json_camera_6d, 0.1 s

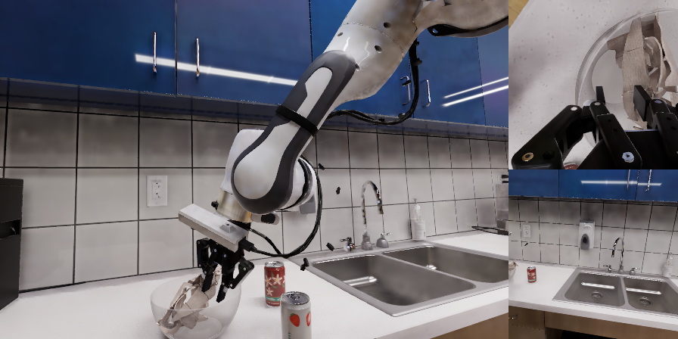R -84 254 519, -27 96 9, -84 -28 47, 36. Camera 310, -3 -100 8
{"arm": {"position": [-0.084, 0.254, 0.519], "rotation": [-0.477, -0.056, -0.877, -0.836, -0.278, 0.472], "gripper": 0.036}}

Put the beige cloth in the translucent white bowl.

{"arm": {"position": [-0.086, 0.253, 0.520], "rotation": [-0.475, -0.062, -0.878, -0.835, -0.283, 0.472], "gripper": 0.036}}
